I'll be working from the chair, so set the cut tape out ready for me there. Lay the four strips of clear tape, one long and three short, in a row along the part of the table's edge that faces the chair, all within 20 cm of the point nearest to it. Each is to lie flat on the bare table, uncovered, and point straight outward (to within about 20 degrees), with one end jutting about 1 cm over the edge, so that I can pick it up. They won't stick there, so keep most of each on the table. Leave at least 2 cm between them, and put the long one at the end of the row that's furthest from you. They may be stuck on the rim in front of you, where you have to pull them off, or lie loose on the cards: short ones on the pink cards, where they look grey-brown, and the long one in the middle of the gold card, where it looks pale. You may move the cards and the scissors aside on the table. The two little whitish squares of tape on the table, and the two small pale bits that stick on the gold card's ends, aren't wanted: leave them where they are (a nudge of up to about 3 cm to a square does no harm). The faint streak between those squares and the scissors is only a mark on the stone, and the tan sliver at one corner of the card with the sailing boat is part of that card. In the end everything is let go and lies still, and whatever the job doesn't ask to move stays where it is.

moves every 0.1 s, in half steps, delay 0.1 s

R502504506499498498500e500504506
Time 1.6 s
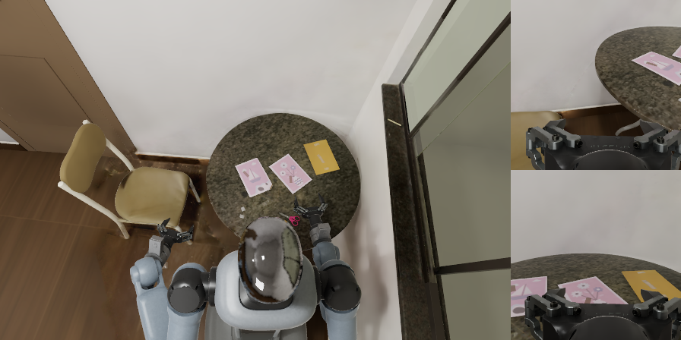C562 R558811388486525596599500515103e574792226 L425813355522557579596500473104e440781211

R504518522498494494500e503518524
R510536545499490488500e506536550
R519550567495486483500e507548577
R532562586493484481500e510556601
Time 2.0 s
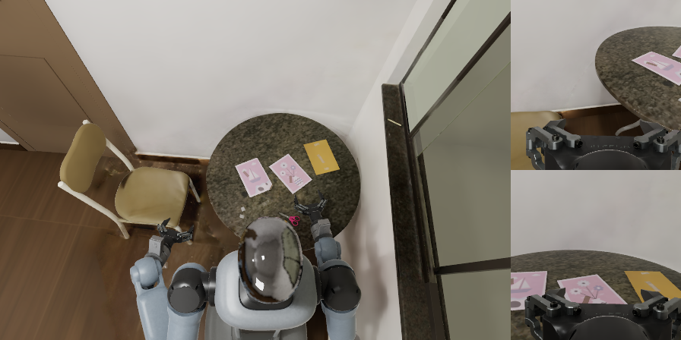C562 R559817396480528594597493523103e574797236 L425813355522557579596500473104e440781211

R549562603491484482500e511556621
R564566611487486483500e511550638
R572554617484488488500e510540649
R578542615481490493500e511526657
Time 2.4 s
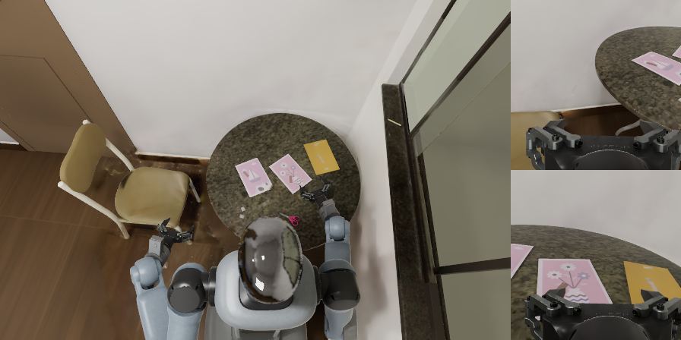C562 R569830417473539588592484536103e576807261 L425813355522557579596500473104e440781211

R579524611482492497500e511512657
R569510599482494503500e510498649
R557494586482496509500e509486637
R545482573485496513500e509478622
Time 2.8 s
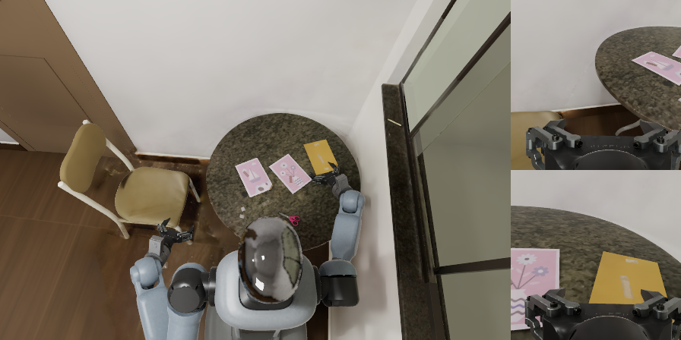C562 R582832437467550580590490543103e578808290 L425813355522557579596500473104e440781211

R531478558489496513500e507474600
R520482540491496511500e506478573
R511488524493498506500e504484545
R507494510e503492518
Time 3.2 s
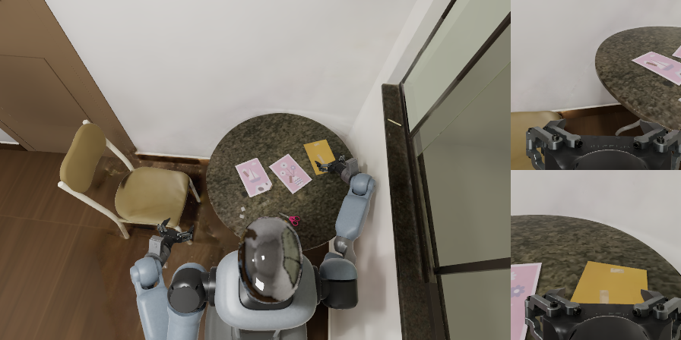C562 R586828446461553576589499546103e579804306 L425813355522557579596500473104e440781211

hold
hold
hold
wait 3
L543504521498500501460
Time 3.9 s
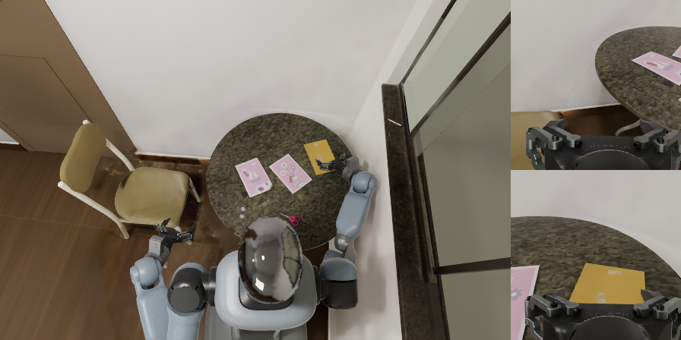C562 R586828447461553575589500546103e580804308 L425813355522557579596500473104e439782212

L587510542494498502460
L622502559498500499460e400490522
L628500564498500501460e268446552
L640520554492502502467e240456618
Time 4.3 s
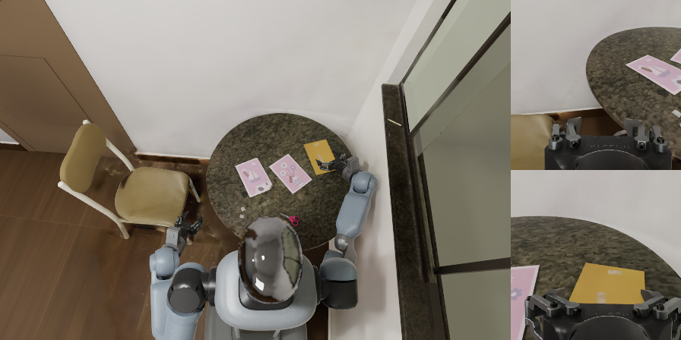C562 R587828447461553575589500546103e580804308 L441814367519558580597500477049e426783221

L656528554488502503480e267490698
L664532558487502504493e327530750
L664536558487502506500e398558775
L656538562488502510500e470572772
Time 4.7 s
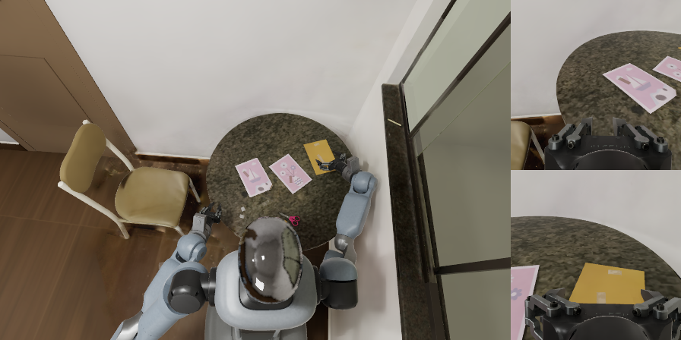C562 R587828447461553575589500546103e580804308 L468816378520561577597496478029e401786250

L650530568491502511500e533574746
L641518573496502507500e579566700
L630512570499502502500
L620520564497498503500
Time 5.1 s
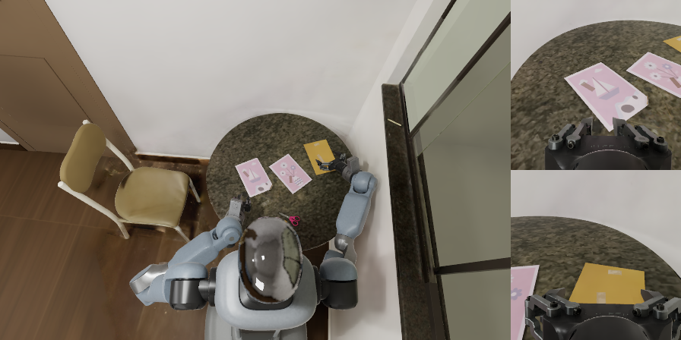C562 R587828447461553575589500546103e580804308 L497821391518565574597499477029e410798290

L619522562495498504500e612524610
L618524565e609510600
L616524567497498503500
L613532562493498504500
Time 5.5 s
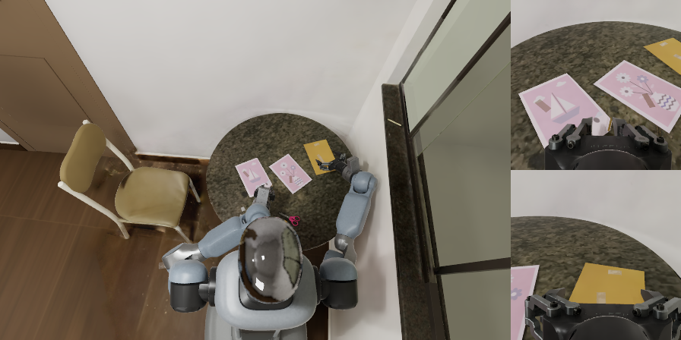C562 R587828447461553575589500546103e580804308 L523824404517567572598499478029e433803310

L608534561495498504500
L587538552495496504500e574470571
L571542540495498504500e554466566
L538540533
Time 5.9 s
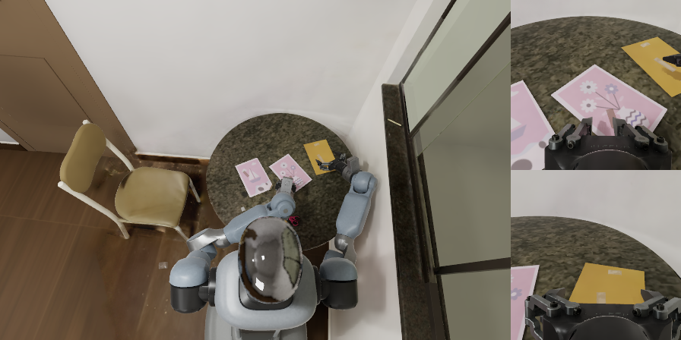C562 R587828447461553575589500546103e580804308 L543830414515570570598499479029e451800322

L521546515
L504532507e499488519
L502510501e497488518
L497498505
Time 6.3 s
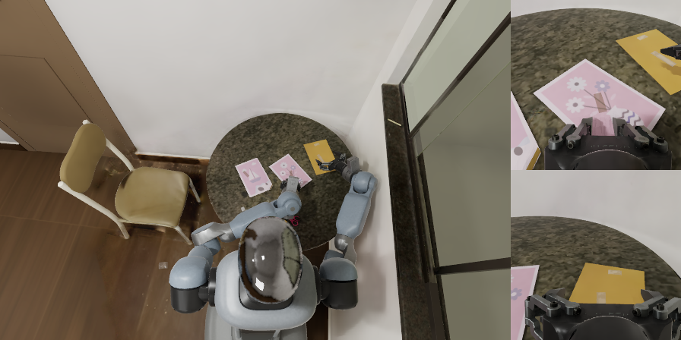C562 R587828447461553575589500546103e580804308 L546836416515570569598500479029e454797326

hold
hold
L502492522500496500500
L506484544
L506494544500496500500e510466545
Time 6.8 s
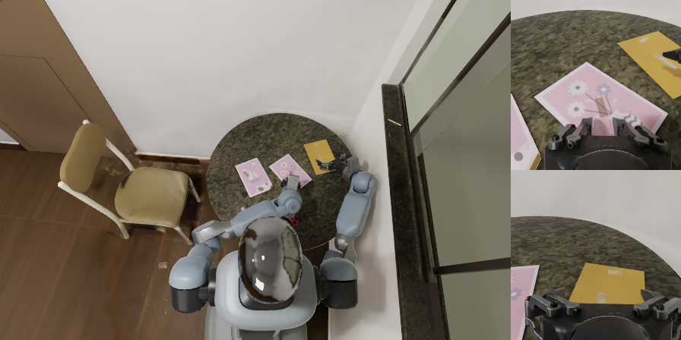C562 R587828447461553575589500546103e580804308 L547835420514570570598500481029e455795329

L501514535e500466544
L497514519
L496506507
hold
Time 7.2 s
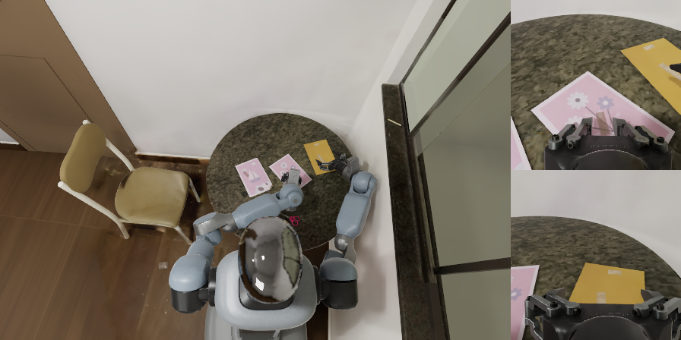C562 R587828447461553575589500546103e580804308 L547836424513570570598500482029e455791334

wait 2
L501510504500500500495
L502520508500500500495
L500520506e492480523
L499514502e487476528
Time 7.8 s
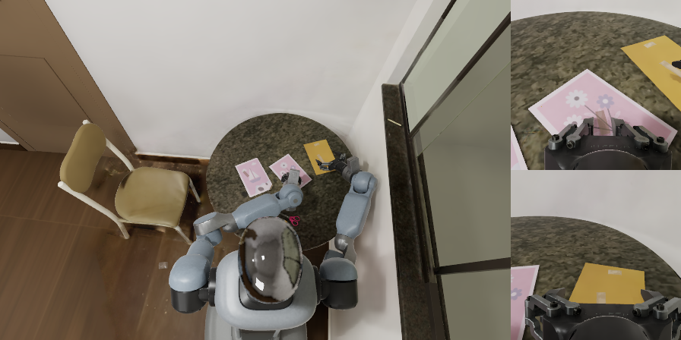C562 R587828447461553575589500546103e580804308 L548839425514570570598499482025e455790335

L492512500499500502492
L491512498498500501492
L491512498498500501488
L491512498499498502492e488482518
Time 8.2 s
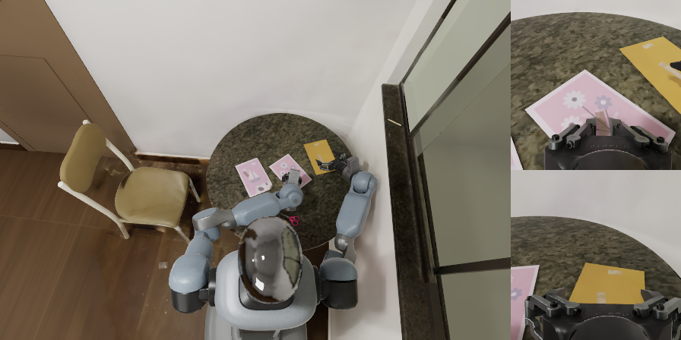C562 R587828447461553575589500546103e580804308 L548839425514570570598499481016e454787339

L491512496499498502484e489478522
L491512498499500504486
L491512498499500502487
L491512496499500502487
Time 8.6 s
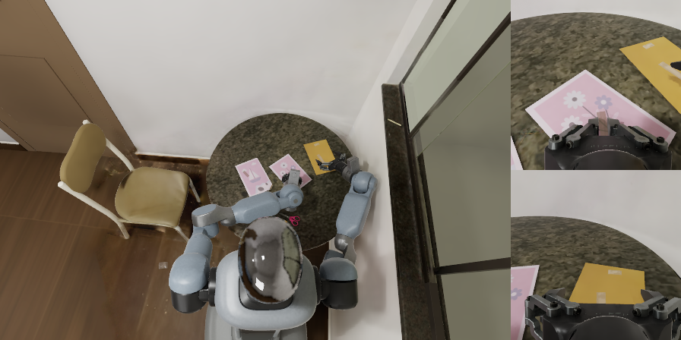C562 R587828447461553575589500546103e580804308 L548839425514570570598499482013e453785341

L491512496
L491512496
L491512496
L491512496
L491512496
L491512496
L496498499
L500484500
L473464493498512501490
L448446485499528498490
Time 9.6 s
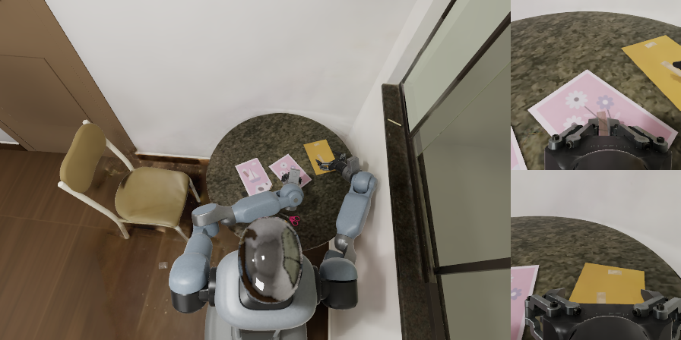C562 R587828447461553575589500546103e580804308 L547836424516571568598500478013e445782342

L401454480502536499490e331450506
L390464464501542498490e312432490
L375478460502542499490
L380482457502542499490
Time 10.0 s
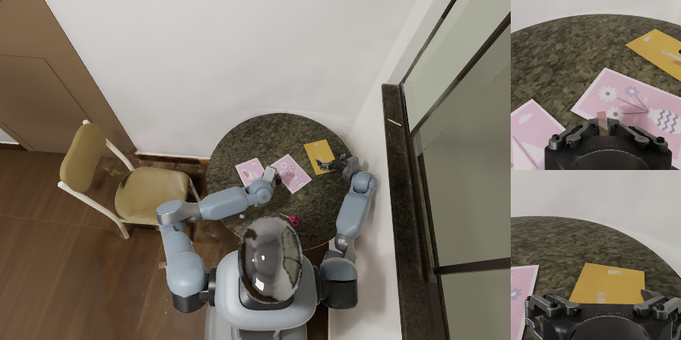C562 R587828447461553575589500546103e580804308 L522830420535571561588499452013e414771338

L376488458500540500490
L373490461500538500490
L371496461502536501490
L369498464501536502490e414416424
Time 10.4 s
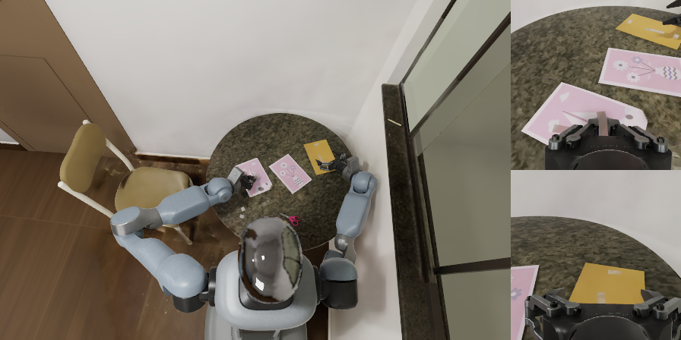C562 R587828447461553575589500546103e580804308 L496829411551570549570499428013e386755324

L369502464500536500490e434428427
L362502474502534501490
L361514470499534502490
L363514476501532502490
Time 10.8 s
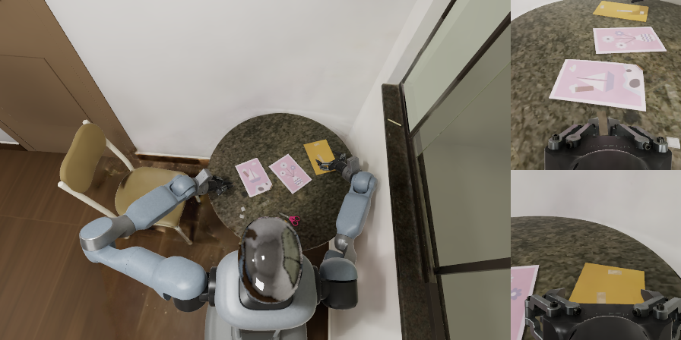C562 R587828447461553575589500546103e580804308 L470829402564570532546499411013e374743311

L381524481501526502490
L401530486499522502490e496510487
L440536492501516502490e504522499
L463542500501508502490
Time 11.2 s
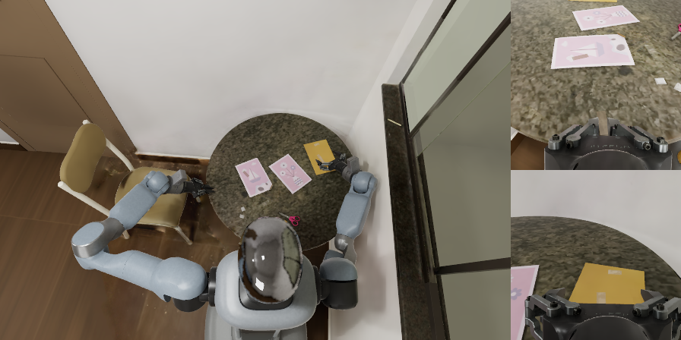C562 R587828447461553575589500546103e580804308 L450834399568570521529500404013e372741307

L488528495
L494510502
hold
hold
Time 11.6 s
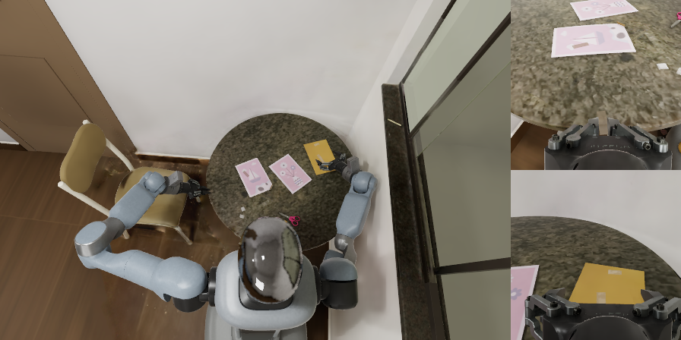C562 R587828447461553575589500546103e580804308 L449838399568571519527500404013e373743308

hold
L501508498
L502514499
L502512499500500500514
L500506500500500500512
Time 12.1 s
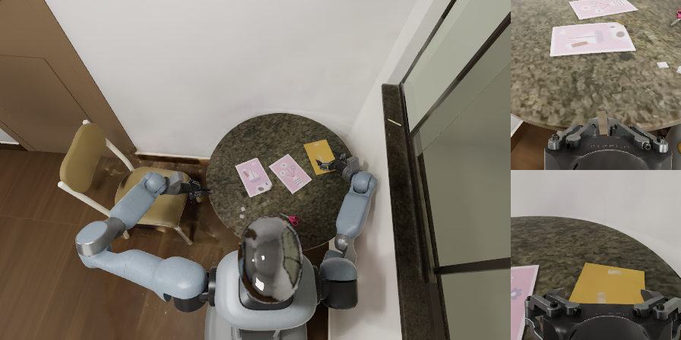C562 R587828447461553575589500546103e580804308 L449839398568571519527500404014e373743308

L498504501500500500509
hold
hold
hold
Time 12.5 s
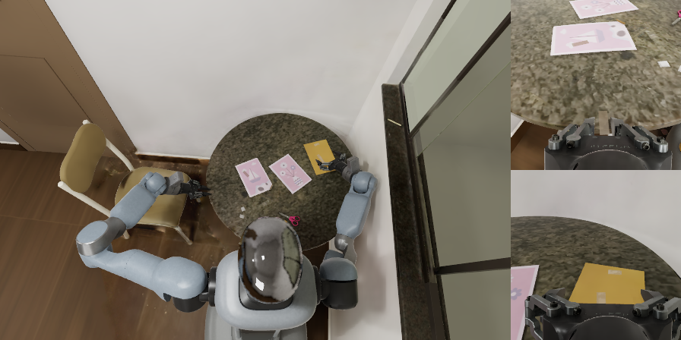C562 R587828447461553575589500546103e580804308 L449839399568571519527500404024e373743307

hold
L499488498
L499476498
L517456479496488507506
L534446457490476515506
L568450417486474518500
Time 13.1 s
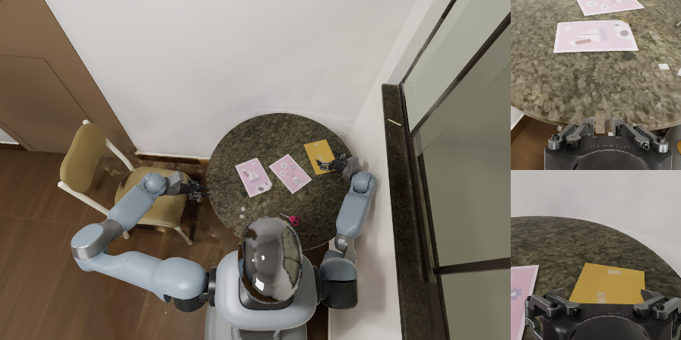C562 R587828447461553575589500546103e580804308 L449834394561576522537497407028e371740303

L586464393485470521500
L598474375483472519500
L596480374483474519500
L588486376483472521500
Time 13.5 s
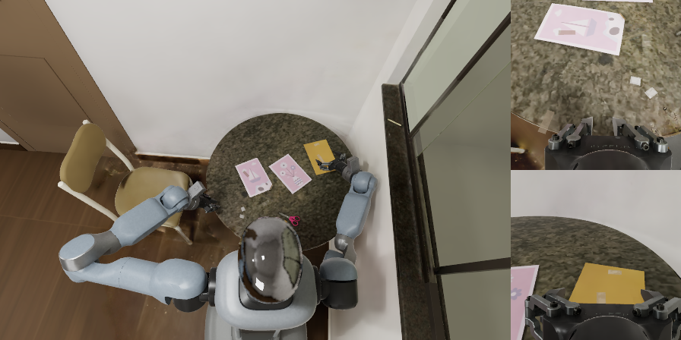C562 R587828447461553575589500546103e580804308 L465830374544587524559493419029e370734300

L577490373481464530500e538426622
L575498352476464534500e562458649
L573506338475462536500e595488677
L559518348475466536500e613514676
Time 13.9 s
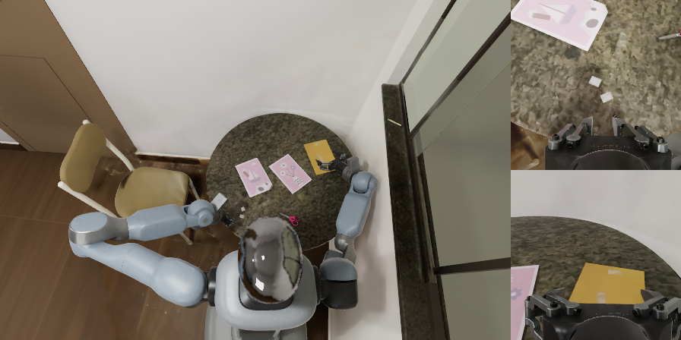C562 R587828447461553575589500546103e580804308 L480829357527593523576493436029e378729320

L545528365476472534500e623536657
L529536411485484521500e590542599
L519538466495494505500
L502524493
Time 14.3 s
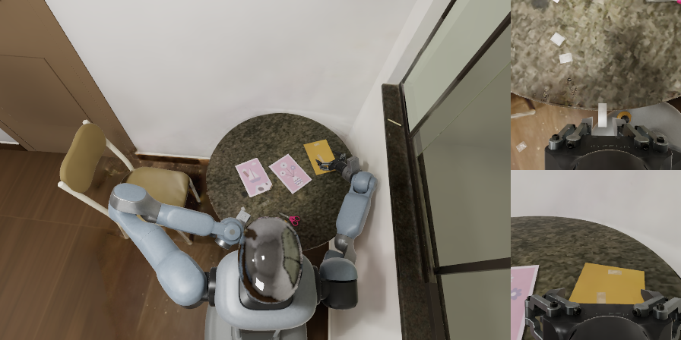C562 R587828447461553575589500546103e580804308 L487836338510598515585499448029e394733341

L498508499
L499500504
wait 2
L501510510501500502496
L505520519
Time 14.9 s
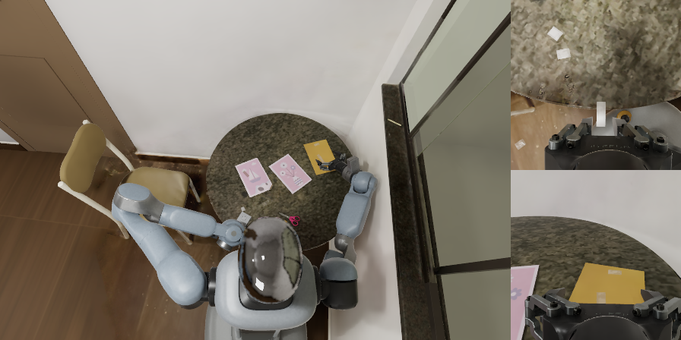C562 R587828447461553575589500546103e580804308 L487838339509598515586500448028e396735342

L504520513500500500493
L499514504500500500495
L498508499498500501491
L500502500500500500493
